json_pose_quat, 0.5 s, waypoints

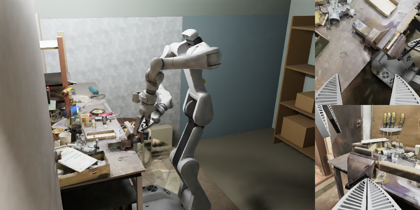R 237 89 72, 79 53 -31, 56 -83 0, 0. L 296 277 170, 17 -20 -97, -77 -64 -1, 119. Base. Camera 738 1708 863, -33 -88 -34, -93 35 0
{"right": {"position": [0.237, 0.089, 0.072], "rotation": [0.171, -0.773, -0.240, -0.562], "gripper": 0.000}, "left": {"position": [0.296, 0.277, 0.170], "rotation": [0.053, 0.897, -0.421, 0.120], "gripper": 0.119}, "base": [0.000, 0.000, 0.000]}

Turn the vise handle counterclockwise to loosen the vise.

{"right": {"position": [0.237, 0.140, 0.109], "rotation": [0.170, -0.772, -0.239, -0.563]}, "left": {"position": [0.296, 0.277, 0.171]}}
